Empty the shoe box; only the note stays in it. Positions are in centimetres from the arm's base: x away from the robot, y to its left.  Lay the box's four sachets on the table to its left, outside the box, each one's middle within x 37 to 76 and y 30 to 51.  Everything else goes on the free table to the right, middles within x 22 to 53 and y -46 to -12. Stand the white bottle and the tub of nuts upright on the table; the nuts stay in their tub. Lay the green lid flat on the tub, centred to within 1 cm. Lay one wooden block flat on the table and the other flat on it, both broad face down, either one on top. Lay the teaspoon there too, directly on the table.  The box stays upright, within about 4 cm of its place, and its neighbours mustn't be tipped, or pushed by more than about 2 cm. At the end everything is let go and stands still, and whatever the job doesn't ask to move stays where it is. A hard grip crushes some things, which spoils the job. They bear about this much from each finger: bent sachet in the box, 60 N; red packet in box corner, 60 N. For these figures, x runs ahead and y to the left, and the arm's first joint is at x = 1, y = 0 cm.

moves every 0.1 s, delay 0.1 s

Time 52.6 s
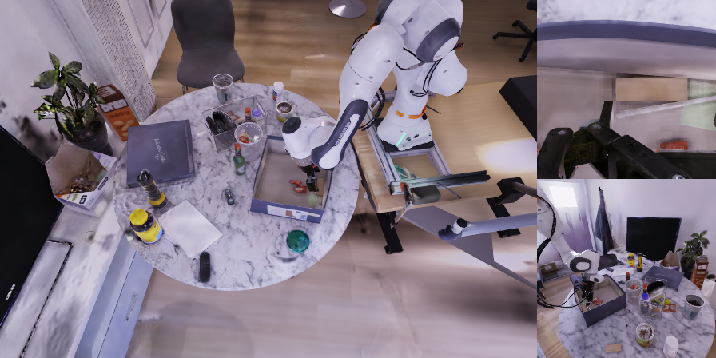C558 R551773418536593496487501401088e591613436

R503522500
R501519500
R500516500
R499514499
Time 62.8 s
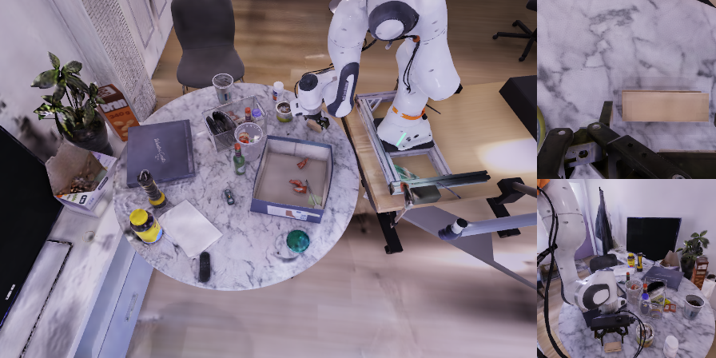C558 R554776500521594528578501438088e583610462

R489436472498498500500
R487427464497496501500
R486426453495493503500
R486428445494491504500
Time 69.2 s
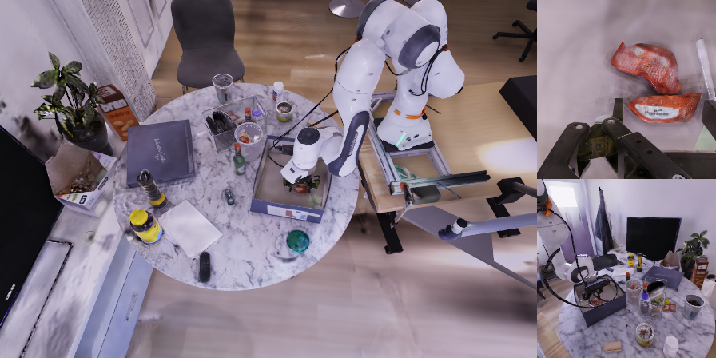C558 R533782414500600500600500491072e581619437

R502505502
R501503502
hold
hold
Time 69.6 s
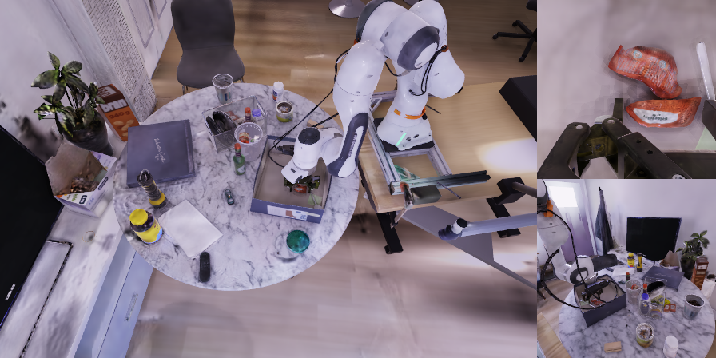C558 R533783414500600500600500491072e581620436

hold
R500501500501500500460
R501502500501500500460
R501502500501500500460
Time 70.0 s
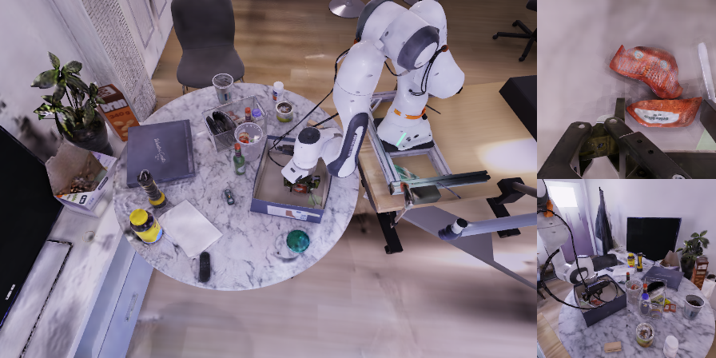C558 R533783414500600500600500491059e581620436

R501502500501500500460
R499502500501500500460
R499502500501500500460
R499502500501500500460
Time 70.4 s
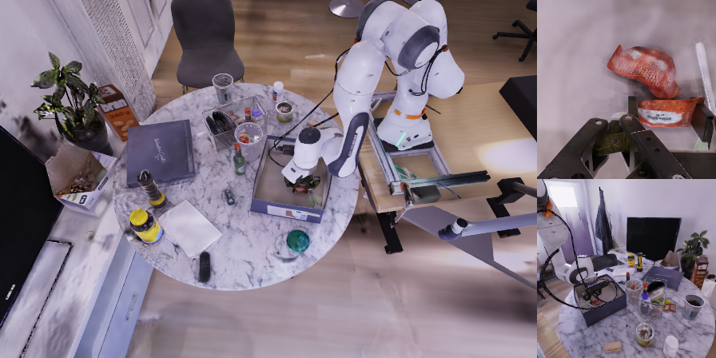C558 R533783414500600500600500491050e581619437

R499502500
R499502500
R499502500
R499492500
R499481500
R499463500
R499445499
R500425494
R501411490
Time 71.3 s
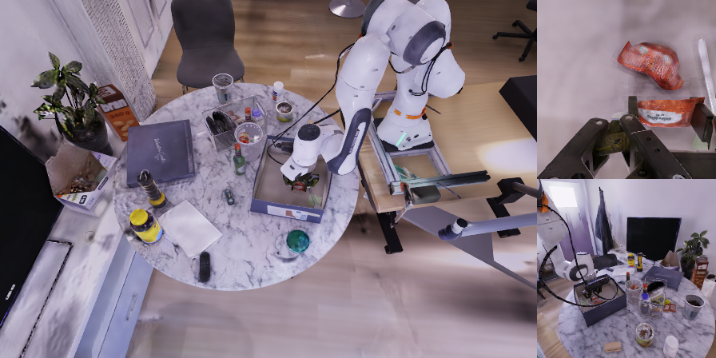C558 R531774414499600500600501492049e587614439

R498405480
R496406473
R488419459
R479433448
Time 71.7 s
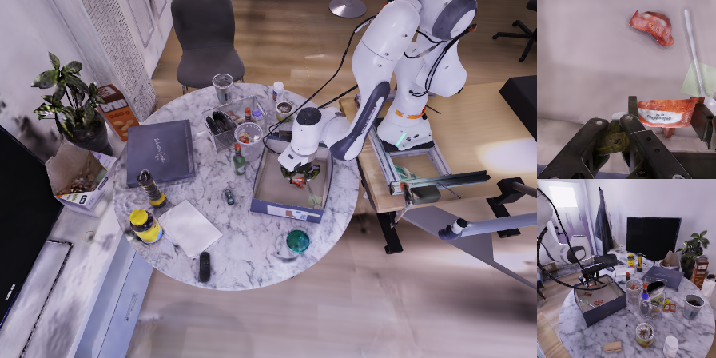C558 R528752406499600498600500493049e598604445

R470457437502502499490
R463476431503502499490
R459498427504502499490
R456514423505502499490
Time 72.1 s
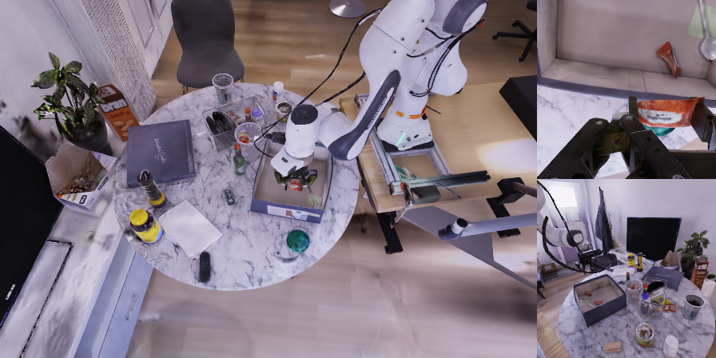C558 R520736385499600496600501493049e600605442

R456532424505502499490
R457544425504502499490e453565446
R462557436503503498490e454570451
R466565446503503498490
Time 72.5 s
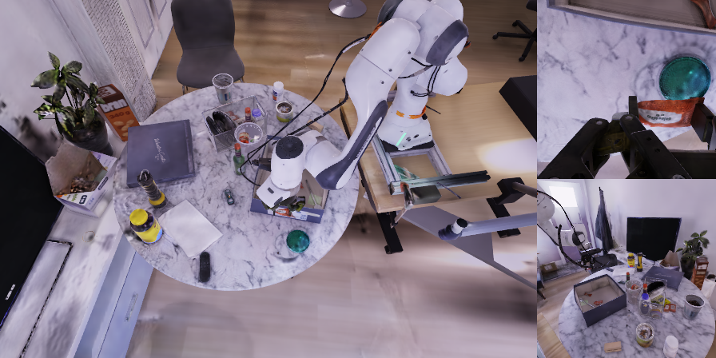C558 R511745366499600497600501494049e591616430

R471567462503503499490
R476565472503503499490
R481557480502503500490
R484549484
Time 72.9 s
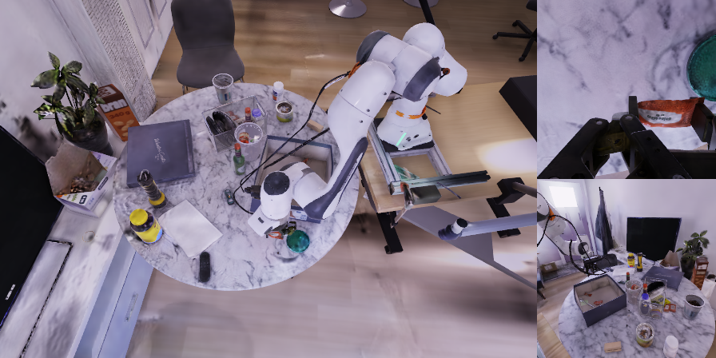C558 R506768356501600500600499494049e581635420

R486539487
R489531489
R490521490
R491514490
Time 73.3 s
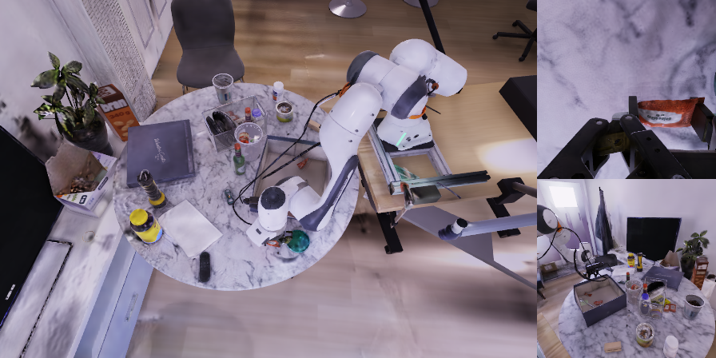C558 R504780355501600500600499493049e578645417

R492506491
R492501491
R493498492
R494497493
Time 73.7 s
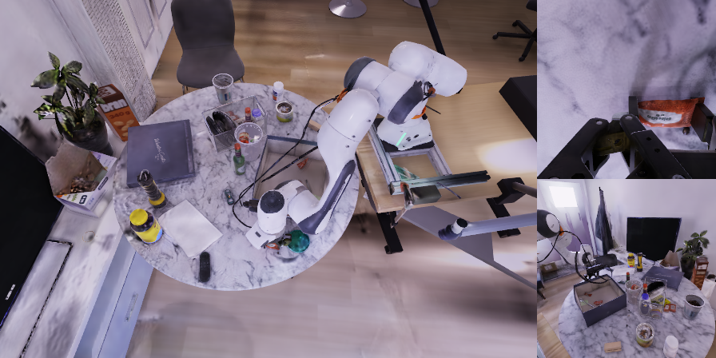C558 R504784355501600500600499493049e577648416

R495497493
R495497494
R495497494
R496497495
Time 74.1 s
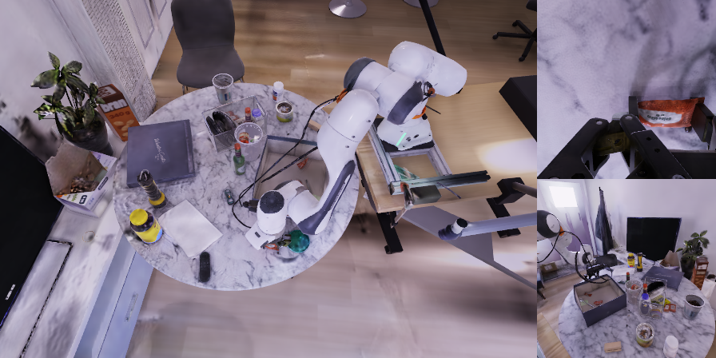C558 R503783354501600499600499492049e577649416

R497498497
hold
hold
R501499502
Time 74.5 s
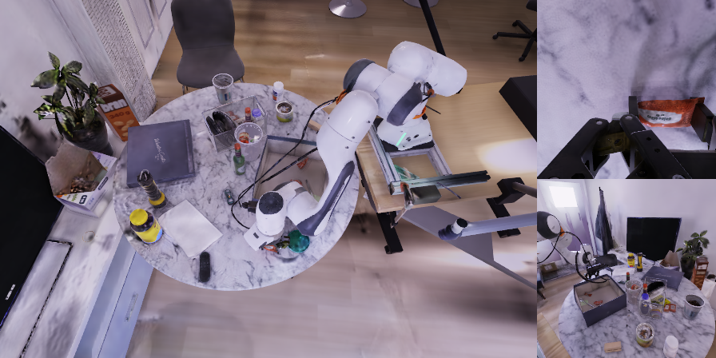C558 R502783353500600499600500491049e577650416

R501499502
R501499502
hold
hold
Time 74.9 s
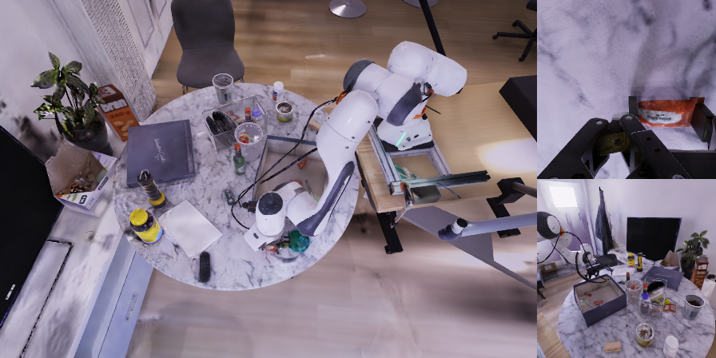C558 R502783353501600499600499491049e576650416

R500499501501499500525
R500499501501499500525
R500499500500499500525
R500499500500500500518
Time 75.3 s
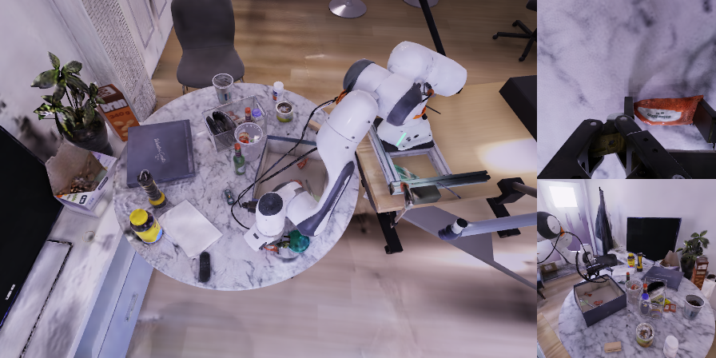C558 R502783353501600500600499491061e576650416

R500500500500500500509
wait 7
R500488501
R500477501
R501458503
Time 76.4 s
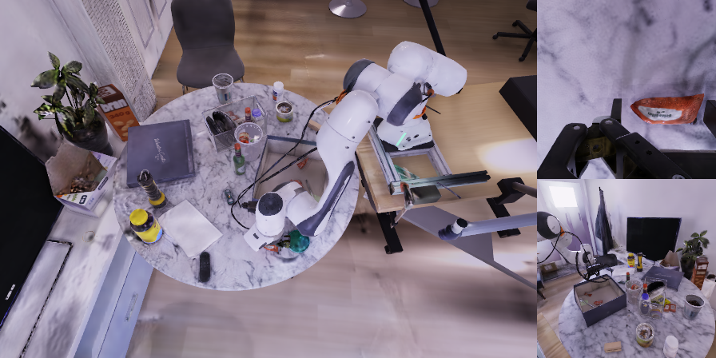C558 R502782352500600500600500491074e577648416

R503442506
R508426517501503500500
R514416529501507500500
R524418548501512500500
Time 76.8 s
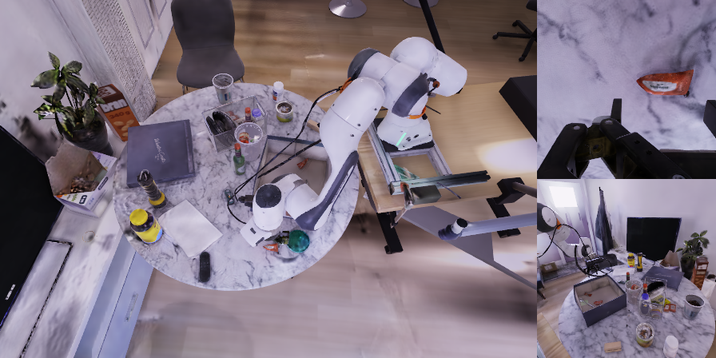C558 R500764353500600499599500489074e580638420

R532424564501516499500
R541441580501519499500
R548455591501521498500
R552473596500522499500
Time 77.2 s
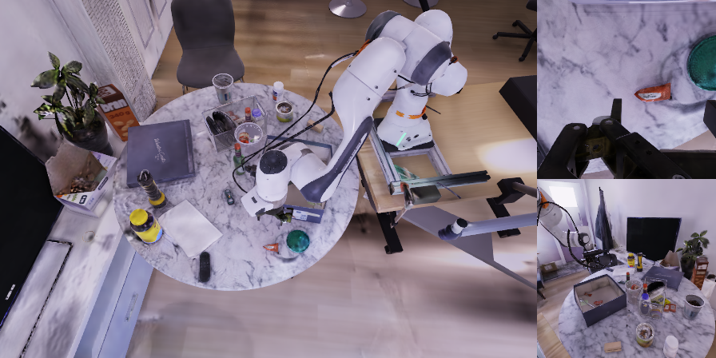C558 R503746367499600501597501474074e587621428

R552484597499523500500
R552497595498522501500
R552506594498521501500
R549520585498519501500
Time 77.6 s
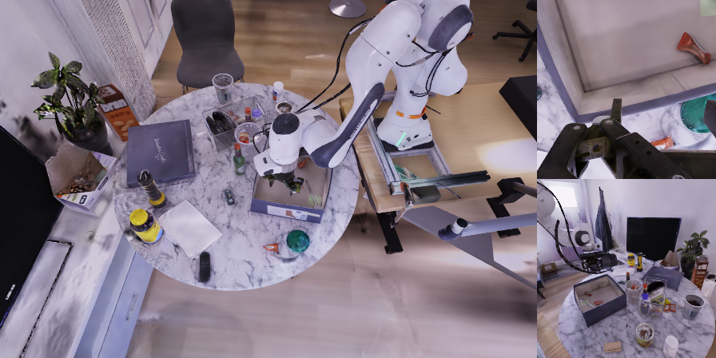C558 R514742395501600502588500452074e596607440

R545531578498517502500
R536541558498512502500
R527546542498508502500
R518543523498505501500
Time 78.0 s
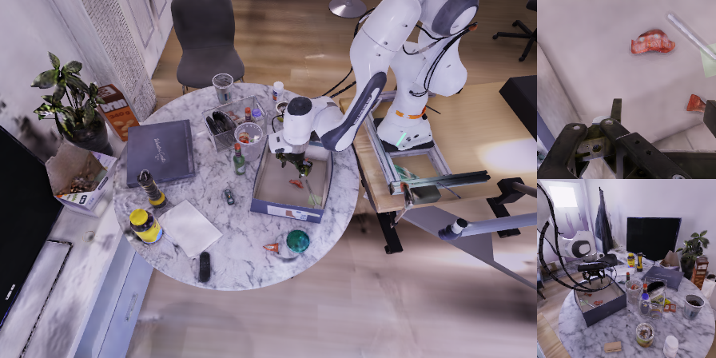C558 R525752419501600502578501438074e598603446

R511540511498502501500e477514493
R505528504e482511496
R503518502
R501508502
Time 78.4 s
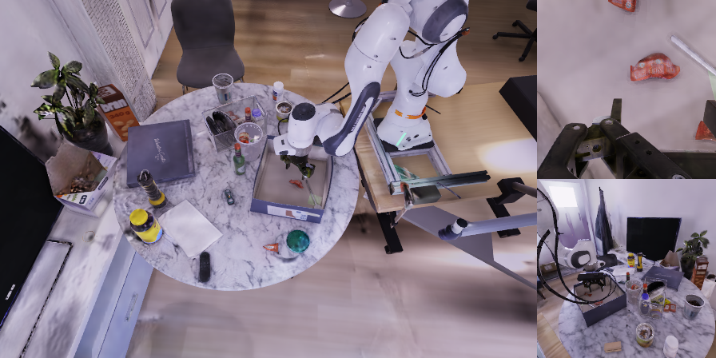C558 R528761421501600502577500436074e595606445

R500503501
hold
hold
R501501501
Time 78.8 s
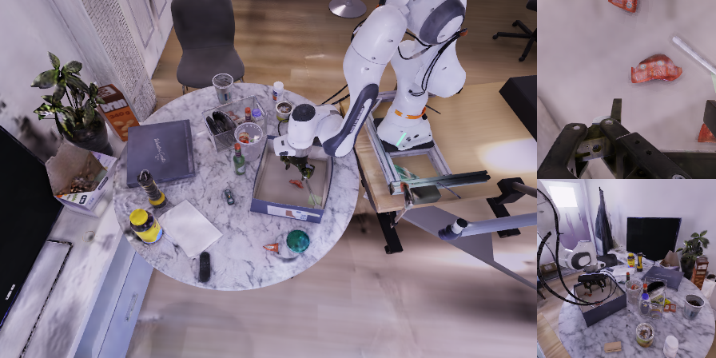C558 R527762421501600501577500436074e593607445

R503502502
R503501502
R503501501
R502515500
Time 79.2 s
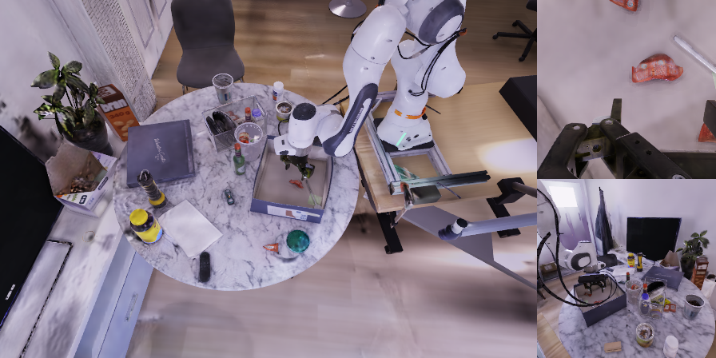C558 R527763421500600501577500436074e593607445

R501529499500499500500
R501540500
R499535501
R496533500
